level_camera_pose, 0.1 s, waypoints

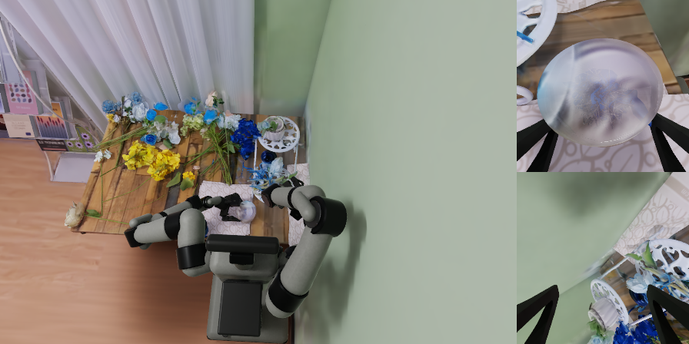R 162 1041 465, 56 64 53, -58 76 -30, 89. L -67 1309 464, 77 62 -15, -19 0 -98, 88. Camera 1362, 1 89 46, 100 -2 0
R540760366556564553442576470089 L483827366577562485481500402088

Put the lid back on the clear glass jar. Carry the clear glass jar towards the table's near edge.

R540760366556564553442576471090 L492827358577561484481499402072
